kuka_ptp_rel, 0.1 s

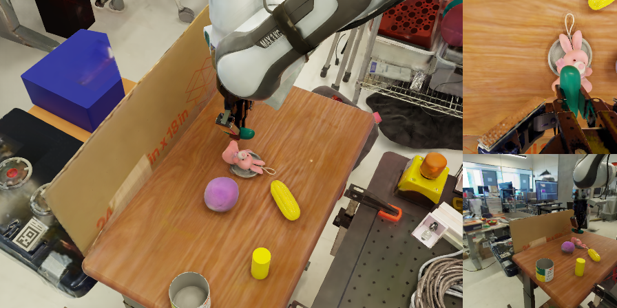R joints -13 31 5 -114 -4 144 -13, 601 -91 85, -1 1 -100, -13 99 1, 18. Camera 283 453 797, 32 -53 -78, -85 -52 0

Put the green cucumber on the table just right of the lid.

PTP_REL {A1 -0.55, A2 0.47, A3 -0.48, A4 -0.44, A5 0.13, A6 0.94, A7 0.01}
GRIP(0.2)
